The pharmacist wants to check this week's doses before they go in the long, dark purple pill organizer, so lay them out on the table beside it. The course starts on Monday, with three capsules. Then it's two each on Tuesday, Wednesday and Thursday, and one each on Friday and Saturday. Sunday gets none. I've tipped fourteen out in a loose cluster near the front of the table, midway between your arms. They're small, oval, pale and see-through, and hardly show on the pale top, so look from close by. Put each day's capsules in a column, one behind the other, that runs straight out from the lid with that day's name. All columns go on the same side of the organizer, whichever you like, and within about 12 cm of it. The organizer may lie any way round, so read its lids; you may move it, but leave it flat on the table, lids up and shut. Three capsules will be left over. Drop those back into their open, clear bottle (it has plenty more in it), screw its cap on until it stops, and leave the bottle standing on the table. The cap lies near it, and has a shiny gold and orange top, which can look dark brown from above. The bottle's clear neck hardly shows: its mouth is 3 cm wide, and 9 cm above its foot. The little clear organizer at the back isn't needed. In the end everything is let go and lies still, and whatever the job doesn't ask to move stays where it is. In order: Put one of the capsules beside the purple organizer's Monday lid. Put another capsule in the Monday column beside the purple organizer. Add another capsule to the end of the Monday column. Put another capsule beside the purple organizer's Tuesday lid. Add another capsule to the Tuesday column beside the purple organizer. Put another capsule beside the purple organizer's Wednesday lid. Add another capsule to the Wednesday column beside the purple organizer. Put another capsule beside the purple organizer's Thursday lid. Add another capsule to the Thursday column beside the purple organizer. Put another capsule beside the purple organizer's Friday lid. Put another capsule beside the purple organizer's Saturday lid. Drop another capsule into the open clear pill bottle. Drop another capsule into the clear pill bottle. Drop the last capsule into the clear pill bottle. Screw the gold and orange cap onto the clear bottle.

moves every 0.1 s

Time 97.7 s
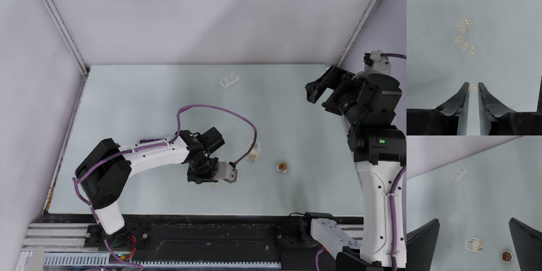C560 R576648369496532595592537491085 L492732339527596492485496401010

L459492529503461499491
L460490531504461499491
L462489532505461498491
L461490531505461499491
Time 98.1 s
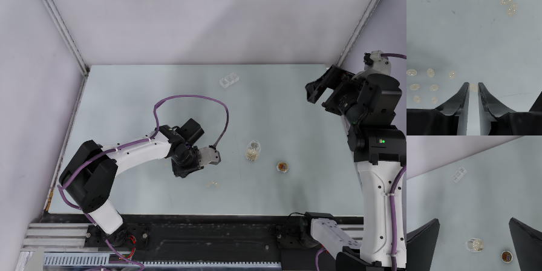C560 R576648369496532595592537491085 L479732346527596502521496402010

L459491531504461499491
L459491531504462499491
L458491531505462500491
L458493530505462500491
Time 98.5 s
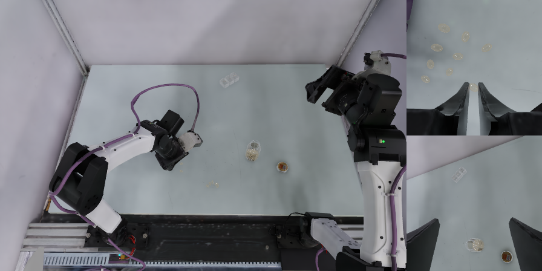C560 R576648369496532595592537491085 L466732353524596512554497416010

L458494529505462500491
L469504524505471500491
L479513519505479500491
L491515513505488500491
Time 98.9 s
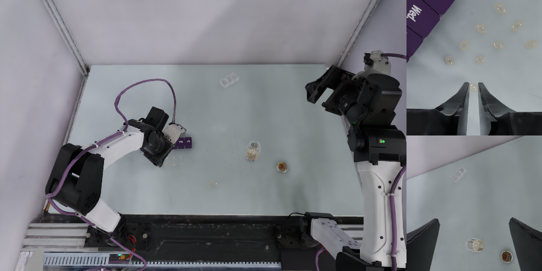C560 R576648369496532595592537491085 L457735357520596518574498432010

L496514512505493500491
L497510513504495501491
L497507513504495501491
L497503511504495501491
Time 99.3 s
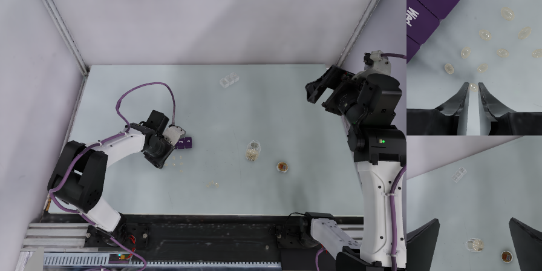C560 R576648369496532595592537491085 L457739357520596519575498434010

L496501510504496501491
L496500508503496501491
L496499509503496501491
L496498508503496501491
